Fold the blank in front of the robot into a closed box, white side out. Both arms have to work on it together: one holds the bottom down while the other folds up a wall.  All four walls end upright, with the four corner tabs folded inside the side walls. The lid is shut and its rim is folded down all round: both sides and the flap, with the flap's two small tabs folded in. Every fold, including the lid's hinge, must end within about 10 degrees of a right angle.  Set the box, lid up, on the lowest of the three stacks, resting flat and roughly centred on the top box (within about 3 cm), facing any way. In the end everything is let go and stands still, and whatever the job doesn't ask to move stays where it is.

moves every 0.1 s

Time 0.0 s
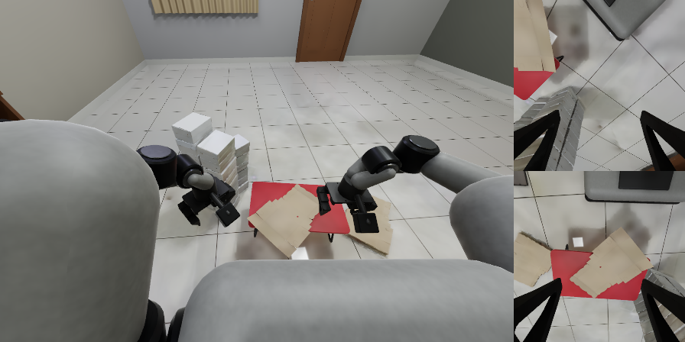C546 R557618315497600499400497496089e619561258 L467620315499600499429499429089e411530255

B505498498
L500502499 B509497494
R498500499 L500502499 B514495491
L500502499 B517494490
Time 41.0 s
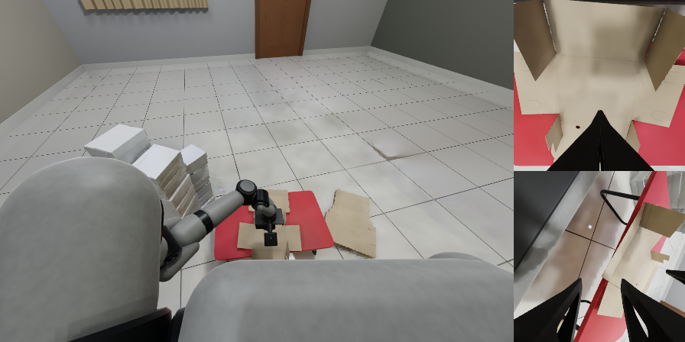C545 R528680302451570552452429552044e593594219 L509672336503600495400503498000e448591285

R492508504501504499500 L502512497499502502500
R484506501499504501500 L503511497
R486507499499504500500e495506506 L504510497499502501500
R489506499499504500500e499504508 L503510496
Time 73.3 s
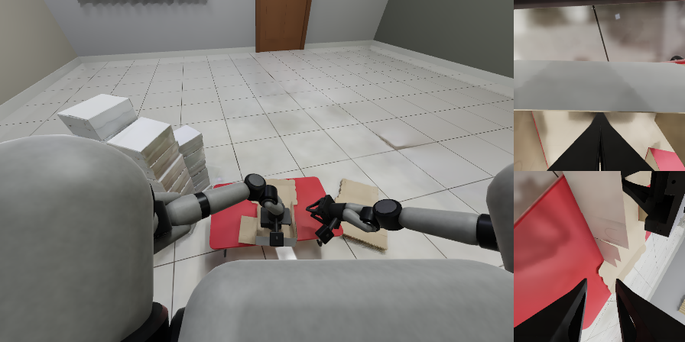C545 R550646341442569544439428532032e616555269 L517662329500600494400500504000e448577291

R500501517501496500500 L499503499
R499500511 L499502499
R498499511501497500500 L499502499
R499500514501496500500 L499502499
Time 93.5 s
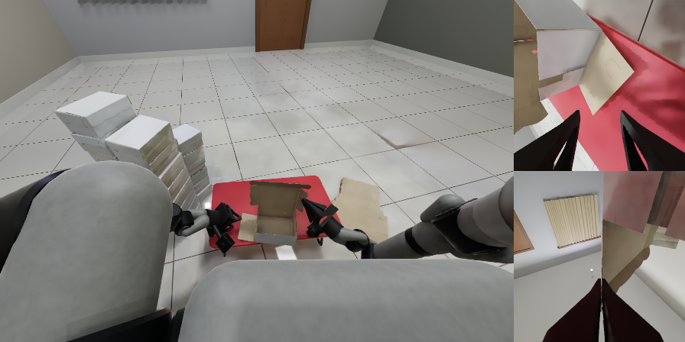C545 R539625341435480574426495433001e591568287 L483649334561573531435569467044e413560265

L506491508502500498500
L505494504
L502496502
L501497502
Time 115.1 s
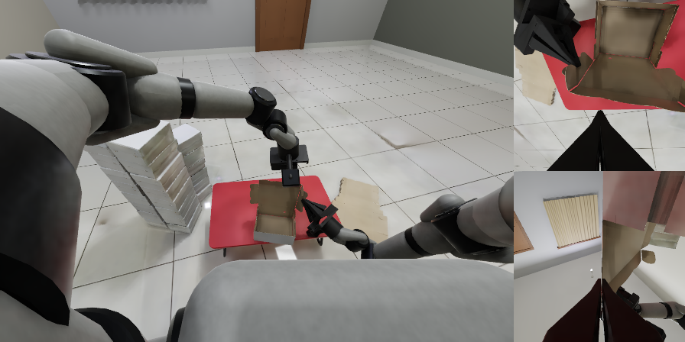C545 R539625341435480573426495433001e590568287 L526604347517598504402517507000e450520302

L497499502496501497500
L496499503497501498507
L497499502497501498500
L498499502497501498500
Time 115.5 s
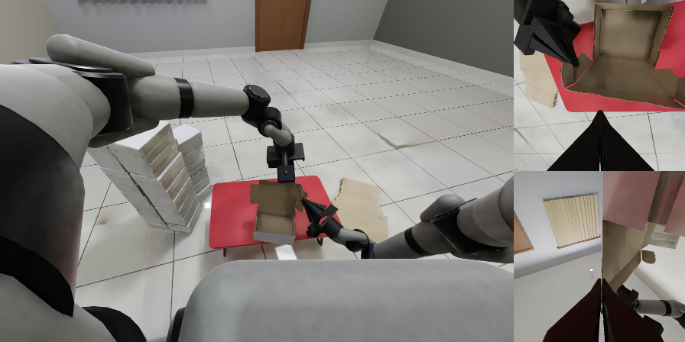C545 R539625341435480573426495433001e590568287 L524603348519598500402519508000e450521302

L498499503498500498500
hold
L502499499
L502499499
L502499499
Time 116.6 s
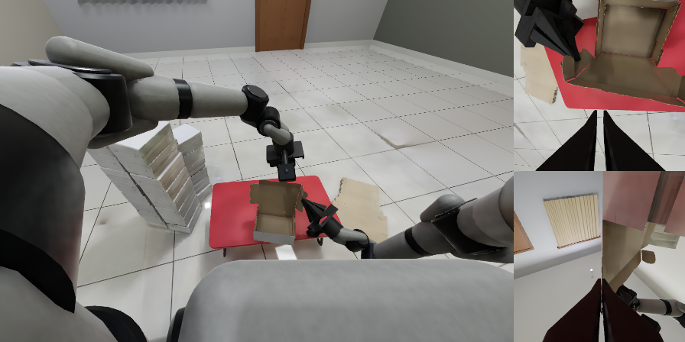C545 R539625341435480573426495433001e590568287 L526604348520598503402519504013e450521302

L522503477512497509515
L520502480513497509500
L519501483513497509500
L520502480513497509500
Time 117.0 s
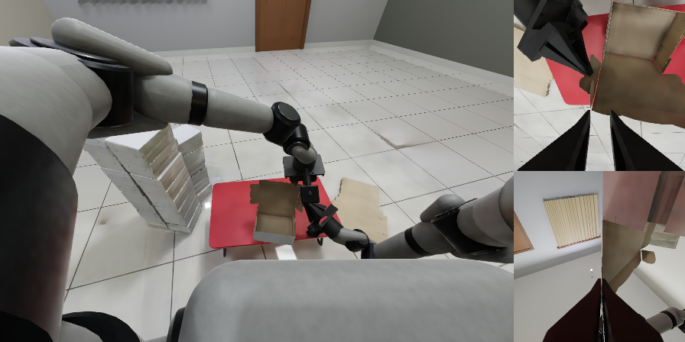C545 R539625341435480573426495433001e590568287 L534605341508598520400508500021e453518302

L513507489508499506500
L506513496503501503500
L498517505
L496520504
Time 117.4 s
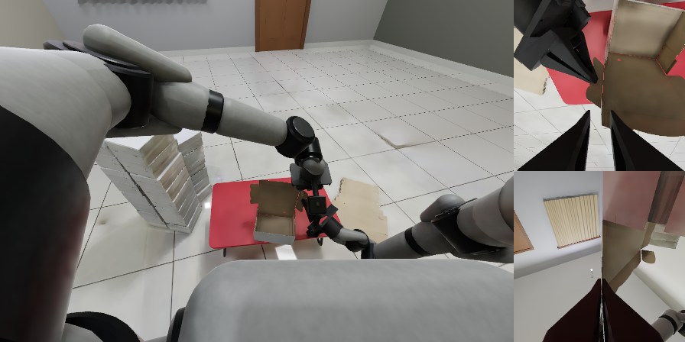C545 R539625341435480573426495433001e590568287 L536610340504597525400504500021e457519303

L501512501500500500495
L502504499500501500495
L500501499501500501494
L499500500501500501494
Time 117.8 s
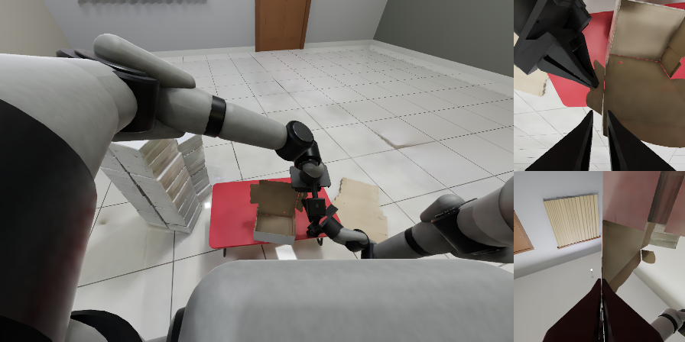C545 R539625341435480573426495433001e590568287 L537612340505597525400505500013e458521304

L499500500501500501495
L499501499500501501495
L499500499500501501495
L500500500500500500495
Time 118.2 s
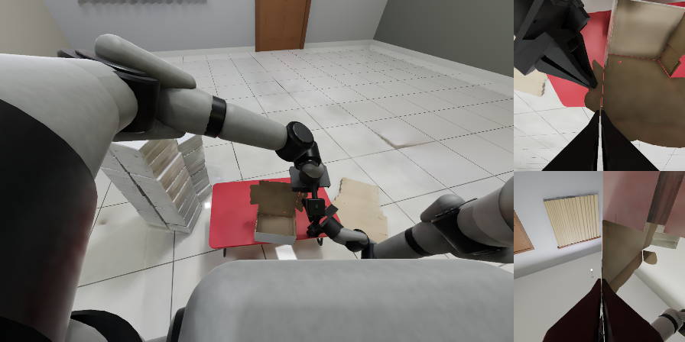C545 R539625341435480574426495433001e591568287 L537612340504597525400504500002e458521304

hold
hold
hold
L500499500500505501507
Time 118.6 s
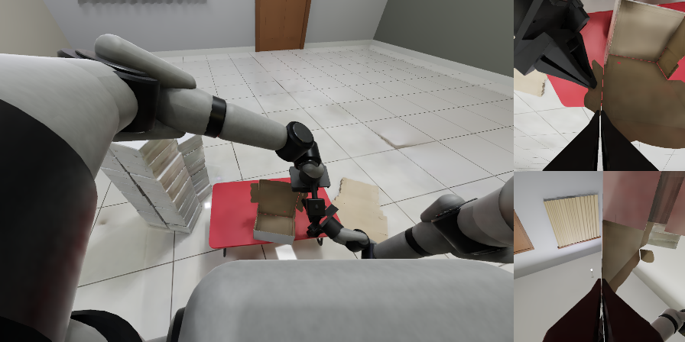C545 R539625341435480574426495433001e591568287 L537612340504597525400504501001e458521304

L499499500501509502500
L498499500501511503500
L498499499500511503500
L499499500500506502521e499501500
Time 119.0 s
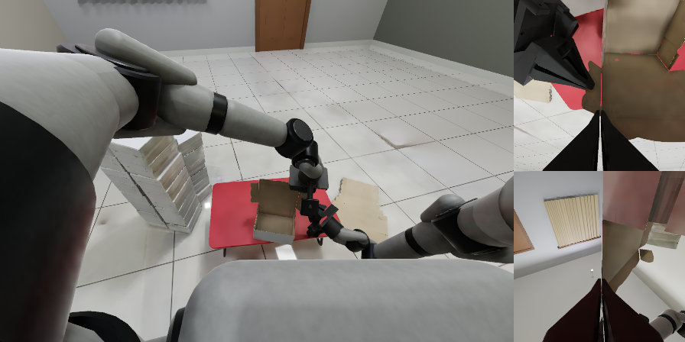C545 R539625341435480574426495433001e591568287 L536612340504597525401500515004e459520304

L499499500500502500521e498502500
L498500500499500500514
hold
hold
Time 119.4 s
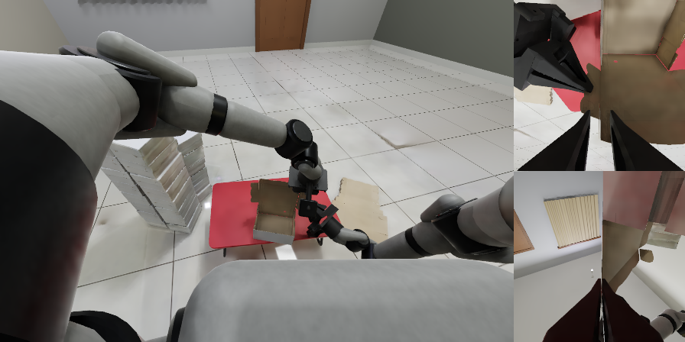C545 R539625341435480574426495433001e591568287 L536613339503597525401499516021e459520304

L500498500
hold
L499491499
L499484498
L498480497
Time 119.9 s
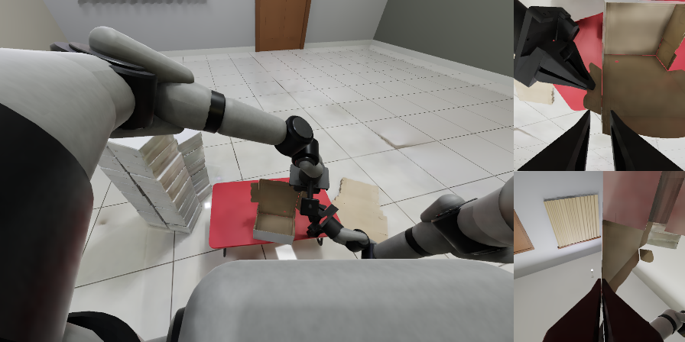C545 R539625341435480574426495433001e591568287 L536610338504597524401501516021e458519304

L498478498
L490485507495499498495
L483491517490499494495
L484496518494497495494
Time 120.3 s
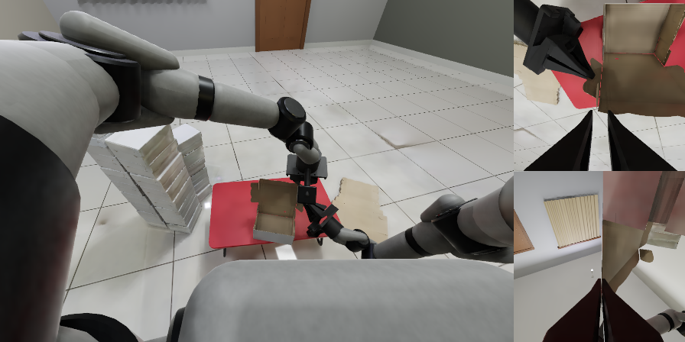C545 R539625341435480574426495433001e591568287 L533604342509598517401506516015e455517302

L483500513493498496494
L491498508491500495495
L489498513492499494495
L492499509495499497495
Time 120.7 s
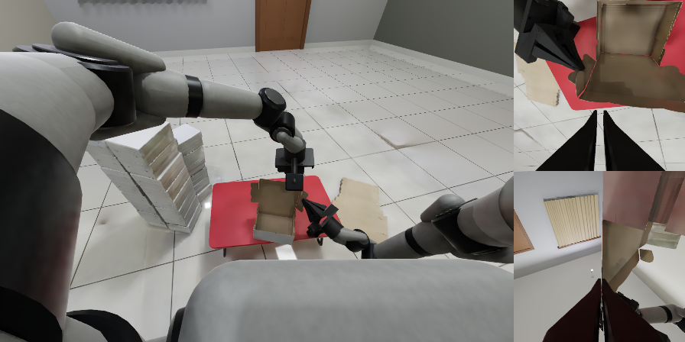C545 R539625341435480574426495433001e591568287 L529604346515599508402513515003e452519302

L493500505495499498495
L495498506496499497500
L495498507496499497500
L497499504496500497500
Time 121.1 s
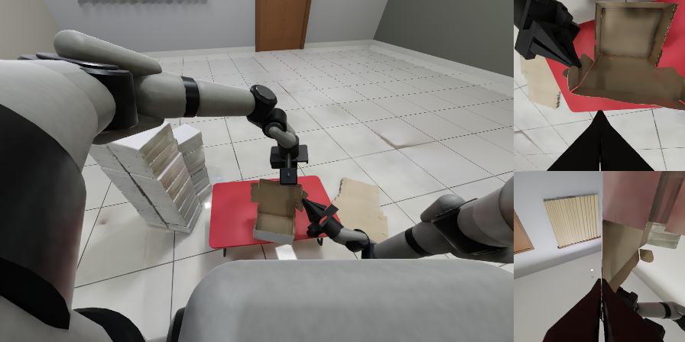C545 R539625341435480574426495433001e591568287 L527604348517598503402517514000e452520303

L497499504497500498500
L498499502497500498500
L498498503497500498500
L498498504497500498500
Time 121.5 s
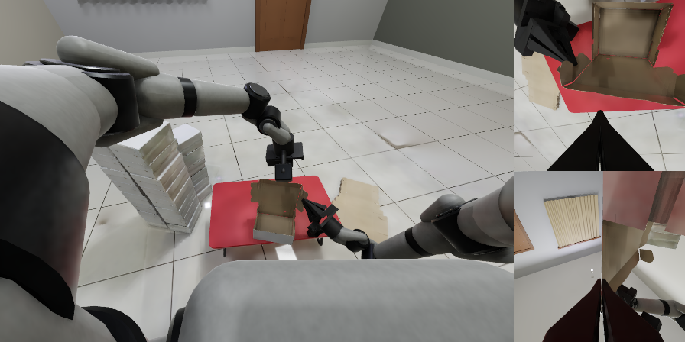C545 R539625341435480574426495433001e591568287 L524603350519598499403519512000e452522303

L499498503
L502499500
L504499498
L504499499
L503499499
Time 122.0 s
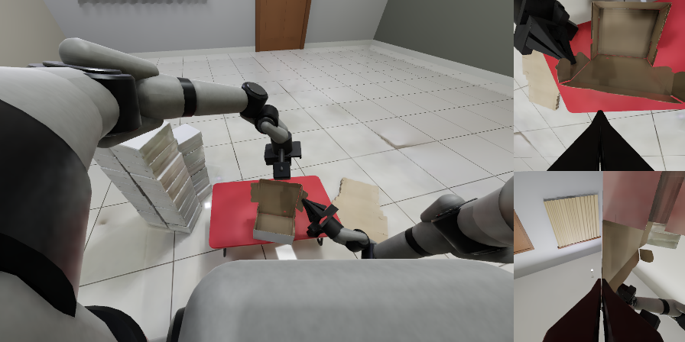C545 R539625341435480574426495433001e591568287 L524603350520598498403520512000e452522303

L503499499
L502498499
L502499499
hold
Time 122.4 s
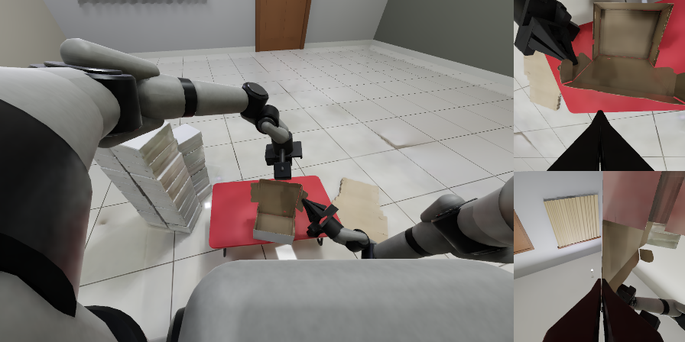C545 R539625341435480574426495433001e591568287 L524603350521598498403521512000e452523303

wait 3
L500509497500502500500
L501519493500505499500
L500517489499504500500
L498508487
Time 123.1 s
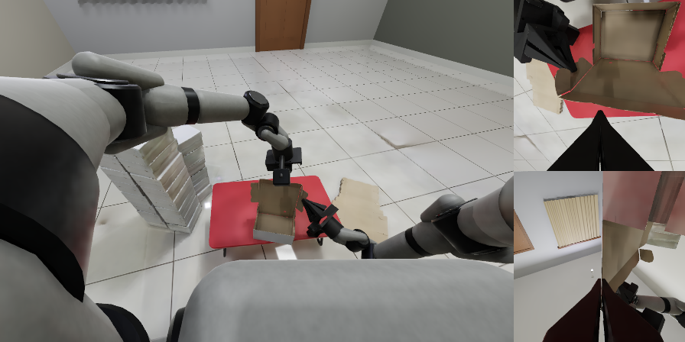C545 R539625341435480574426495433001e591568287 L525608348522597496404522516000e452525304

L496504490
L495505491
L493507495
L494508494
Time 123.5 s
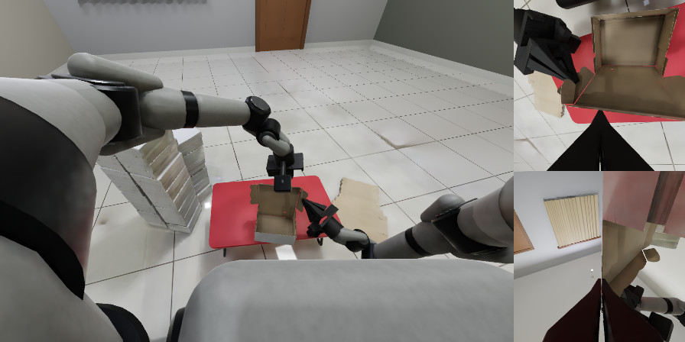C545 R539625341435480574426495433001e591568287 L526610344522597496404523517000e451525303

L494510496
L494512496
L494509497
L495504498
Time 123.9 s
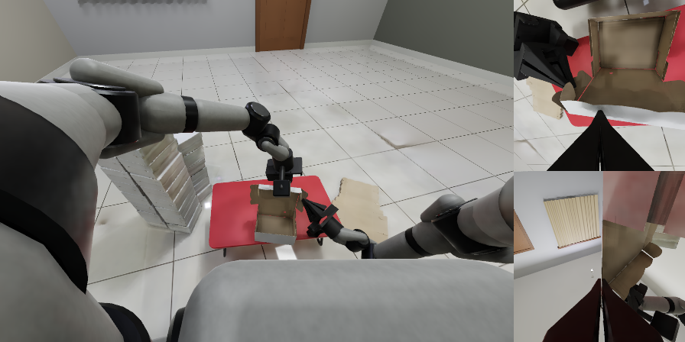C545 R539625341435480574426495433001e591568287 L525613343522597496404522517000e450526303

L497495508
L498490516
L498493517
L502498510
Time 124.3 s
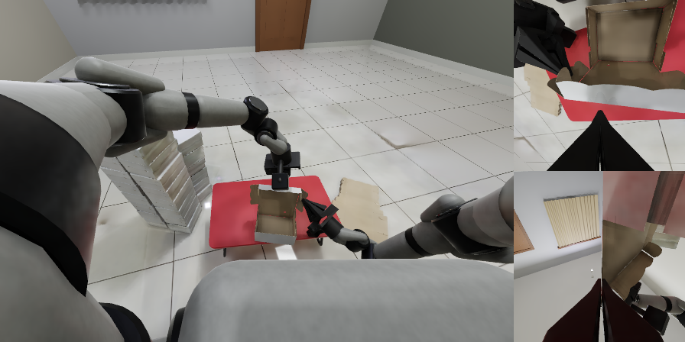C545 R539625341435480574426495433001e591568287 L524611348522598496404522515000e451526304

L501502505
L500502505
L499502505
L500502505
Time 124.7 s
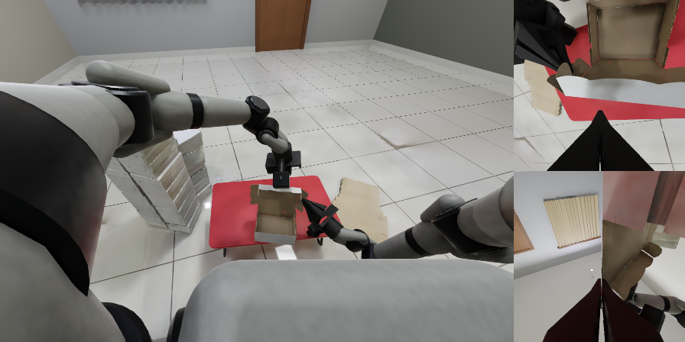C545 R539625341435480574426495433001e591568287 L525612350522597496404522516000e453528305

L499502505
L499502505
L499501503
hold
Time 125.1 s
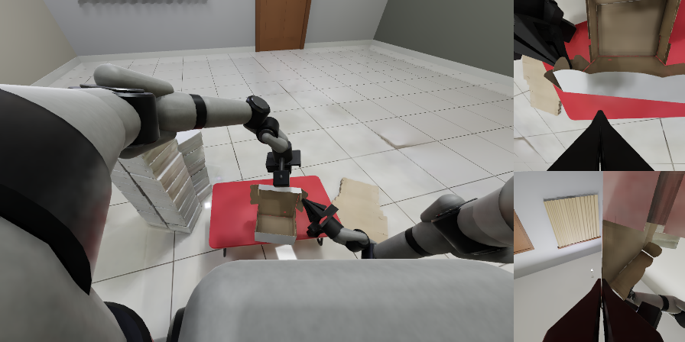C545 R539625341435480574426495433001e591568287 L526612351522598496404522516000e455528306

hold
hold
hold
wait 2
L498497492500498500500
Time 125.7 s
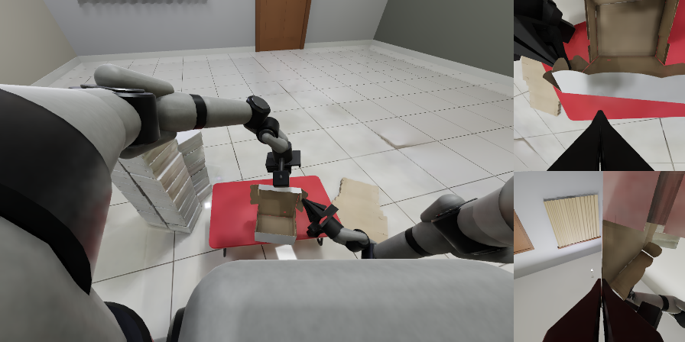C545 R539625341435480574426495433001e591568287 L526612351522598496404522516000e454528305

L496496485501496500500
L495495482501495500500
L491496489501495501500
L492495493500496501500
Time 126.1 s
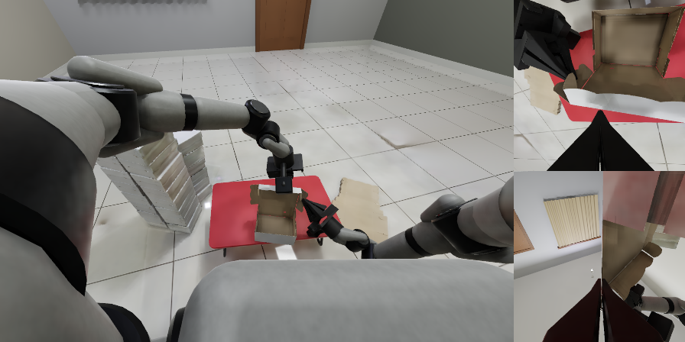C545 R539625341435480574426495433001e591568287 L526611345522597498403522512000e450526303

L494499495
L495503497
L496505497
L497505496
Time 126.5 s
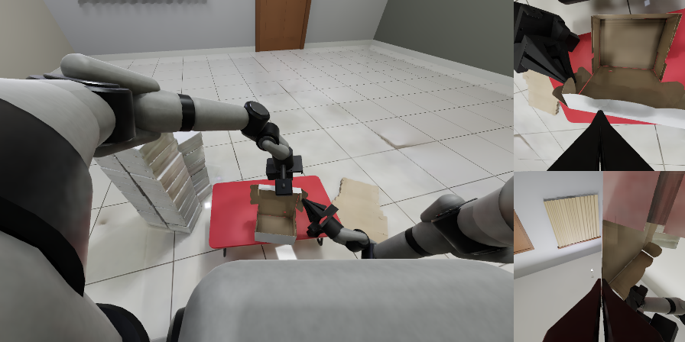C545 R539625341435480574426495433001e591568287 L525611343522598498403522511000e449525303

L497504497
L497504498
L497505498
L497505498
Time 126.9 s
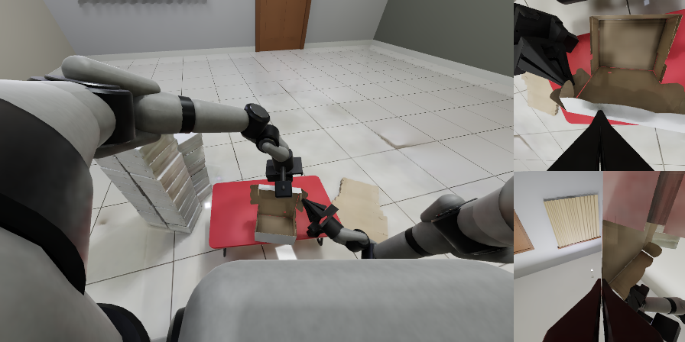C545 R539625341435480574426495433001e591568287 L525613343521598498403521511000e449526303

L497504498
L498502499
L498501499
L497502499
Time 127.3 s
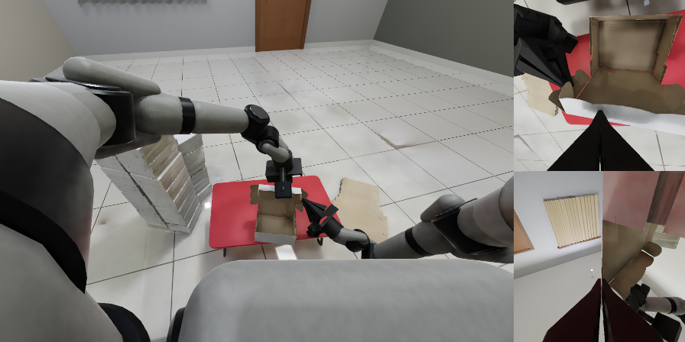C545 R539625341435480574426495433001e591568287 L525613343521598498403522511000e449526303

L498501499
L498501499
hold
hold
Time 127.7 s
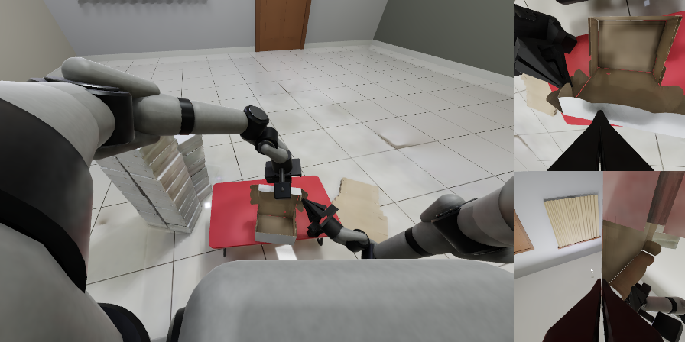C545 R539625341435480574426495433001e591568287 L524614343522598498403522510000e449526302

hold
hold
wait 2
L500500500
hold
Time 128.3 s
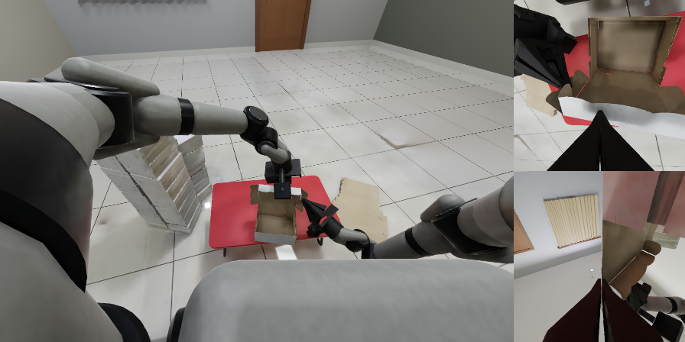C545 R539625341435480574426495433001e591568287 L524614343522598498403522510000e448526302

hold
hold
hold
L500493507
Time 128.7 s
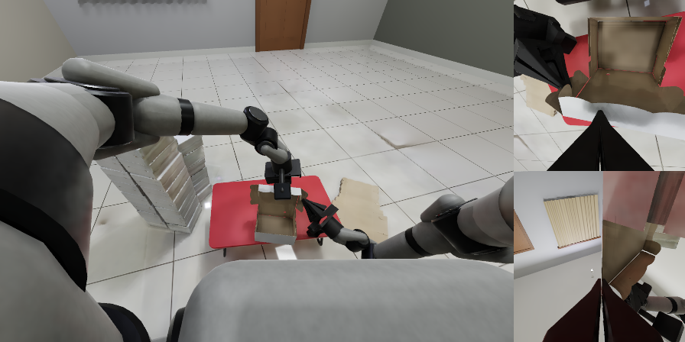C545 R539625341435480574426495433001e591568287 L524614343522598498403522510000e449526302

L499487513
L499491515
L503494513
L505498507
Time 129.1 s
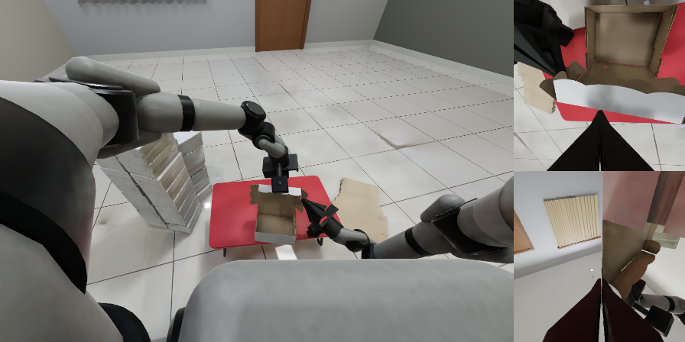C545 R539625341435480574426495433001e591568287 L523613347521598498403522509000e450526303

L505498505
L504499505
L503499505
L503499505
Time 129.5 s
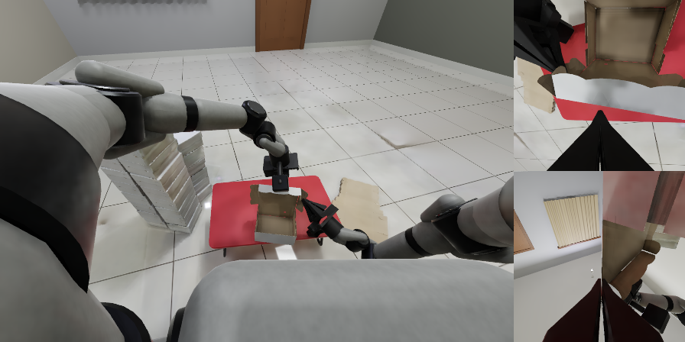C545 R539625341435480574426495433001e591568287 L523613349521598498403521509000e451527304

L503498505
L504497503
L504497501
L503497501
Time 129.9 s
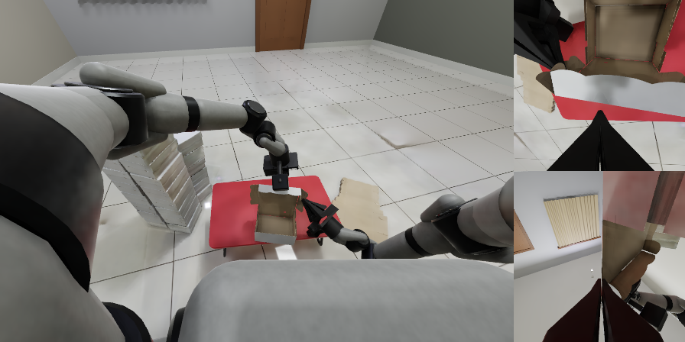C545 R539625341435480574426495433001e591568287 L523614350521598498403521509000e452528304

L503497501
L503497501
L502498500
hold
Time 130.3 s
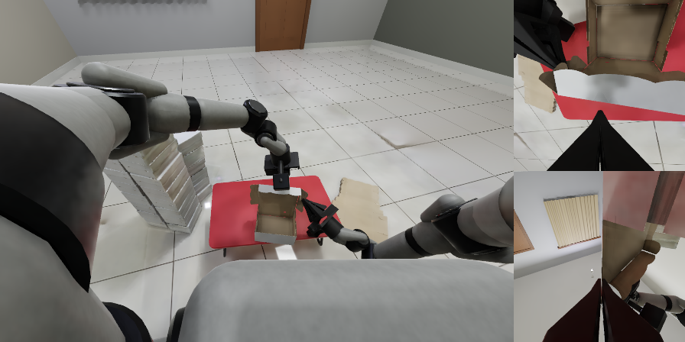C545 R539625341435480574426495433001e591568287 L524613350521598498403522510000e452528304

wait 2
R500499500500500500519
R500499500500500500519
R500499500500500500513
hold
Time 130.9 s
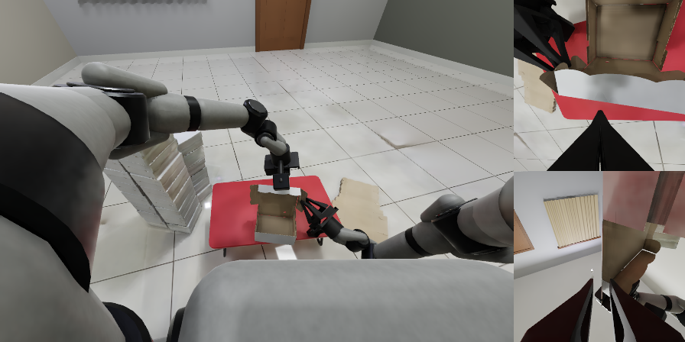C545 R539625341435480574426495433018e591568287 L524613350521598498403522510000e452528304

hold
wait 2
R504500496
R508501491
R511502488
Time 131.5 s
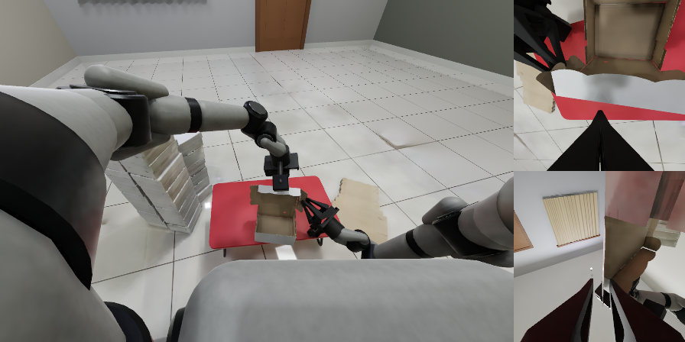C545 R540625340435479573426495433018e591569285 L523614350521598498403521510000e452528305

R510504485 L501497499
R512503488 L501498500501500503500
R511501489 L501502500501500506500
R509502485 L502501500501500508500
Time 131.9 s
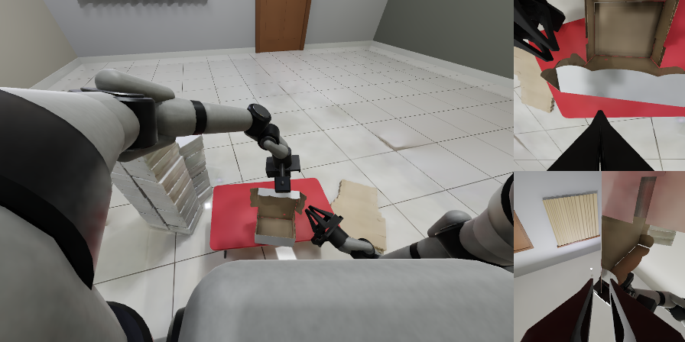C545 R547630335436480574425495434018e596573280 L528617350517599499402517512000e457529305

R511502488 L500504498501500508500
R510500494492503497500 L499506499501500511500
R508498497484505496500 L500505501502500514500
R511493502482505494500 L502505498502500509500
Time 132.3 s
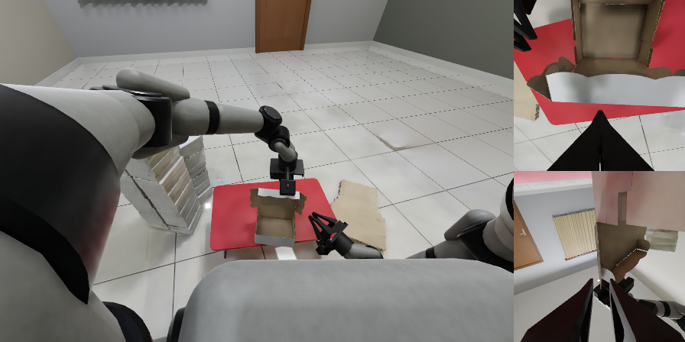C545 R550633331438494578423487438018e601567278 L528619349502600500401502512000e462530307

R514490508484505494500 L502507492501500503500
R510491506487503495495 L496507489
R507494502490502497495 L493506488
R506496501491502498494 L492505488
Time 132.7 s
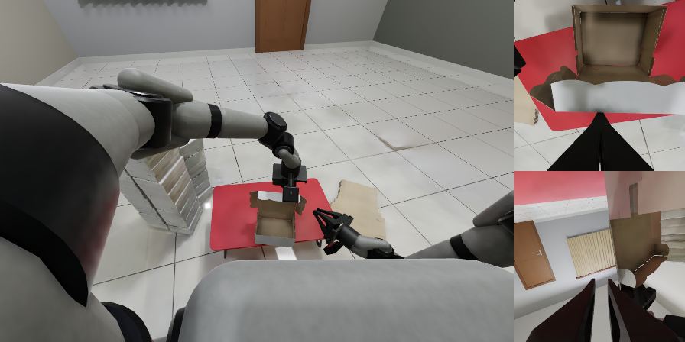C545 R553631333442511581419481445014e606554278 L528622344501600500401501512000e461529306

R505497500491502497495 L493504487
R504496500494501498495 L494503491
R504495501494501498495 L494504492
R505498500492502498495 L494506492
